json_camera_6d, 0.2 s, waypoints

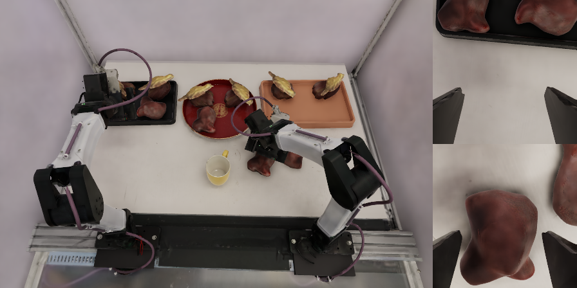R 179 31 1011, 21 5 98, 92 34 -21, 87. L -328 -104 952, -8 -23 97, 99 -11 6, 85. Camera 939, -1 -50 -87
{"right": {"position": [0.179, 0.031, 1.011], "rotation": [0.340, -0.940, -0.024, 0.917, 0.338, -0.212], "gripper": 0.087}, "left": {"position": [-0.328, -0.104, 0.952], "rotation": [-0.094, -0.967, -0.238, 0.992, -0.110, 0.057], "gripper": 0.085}}

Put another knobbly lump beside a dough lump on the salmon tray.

{"right": {"position": [0.179, 0.043, 1.035], "rotation": [0.329, -0.944, -0.030, 0.923, 0.328, -0.200], "gripper": 0.087}, "left": {"position": [-0.328, -0.104, 0.952], "rotation": [-0.093, -0.965, -0.244, 0.992, -0.110, 0.057], "gripper": 0.087}}
